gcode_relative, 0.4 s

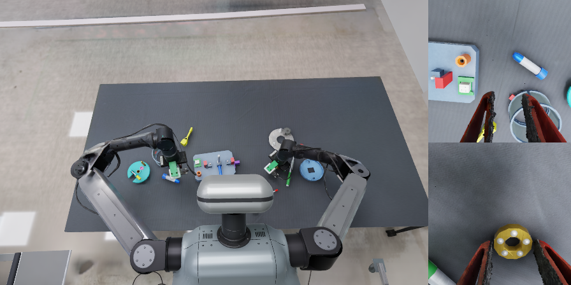R 393 -273 13, -1 -1 -100, 81 59 -1, 30. L 341 217 217, -14 -2 -99, -17 98 0, 23. Camera 23 44 1189, 40 1 -92, -3 -100 -2

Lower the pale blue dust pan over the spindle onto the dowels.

T1 G91 G1 X0.4 Y0.4 Z8.1 A0.3 B-0.1 C0.1 S44.5
T2 G91 G1 X0.0 Y0.0 Z0.0 A0.0 B0.0 C0.0 S22.6
